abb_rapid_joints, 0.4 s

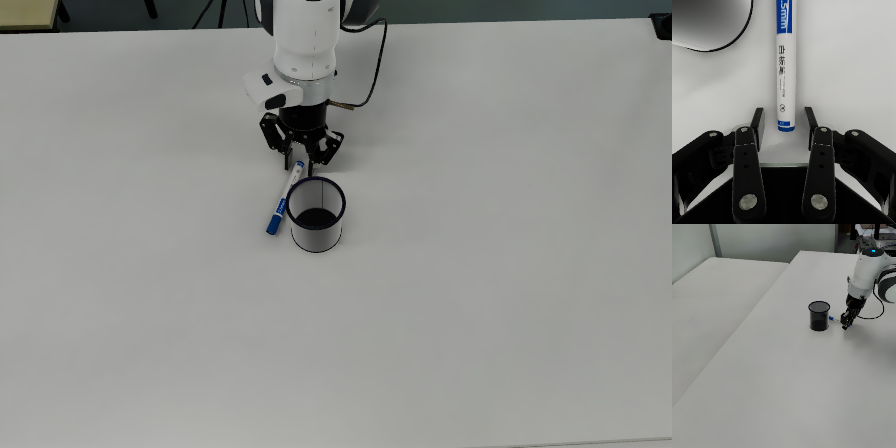R joints 8 7 -2 -135 -12 154 33, 556 52 12, 20 -6 -98, -29 -96 0, 40. Camera 1066 116 852, -43 0 -90, -3 100 2
MoveAbsJ [8.0,6.6,-2.1,-135.5,-12.0,153.9,33.2], vmax, fine, tool0;
g_MoveTo 40.0;

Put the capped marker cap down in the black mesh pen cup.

MoveAbsJ [7.8,6.5,-2.1,-134.6,-11.6,152.7,33.0], vmax, fine, tool0;
g_MoveTo 35.8;
